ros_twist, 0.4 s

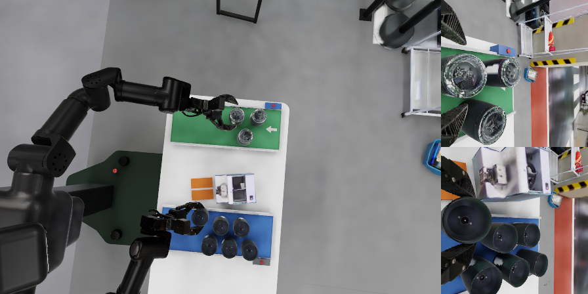R 485 41 135, 71 3 -71, 4 -100 0, 69. L 596 498 102, 82 2 -57, 2 -100 0, 94. Camera 542 259 1283, -2 8 -100, 99 11 -1

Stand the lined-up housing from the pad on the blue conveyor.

right_twist: {linear: {x: 0.016, y: -0.091, z: -0.053}, angular: {x: 0.00, y: 0.00, z: -0.40}}
right_gripper: {position: 0.028}
left_twist: {linear: {x: 0.002, y: -0.002, z: -0.002}, angular: {x: 0.00, y: 0.00, z: 0.00}}
left_gripper: {position: 0.094}
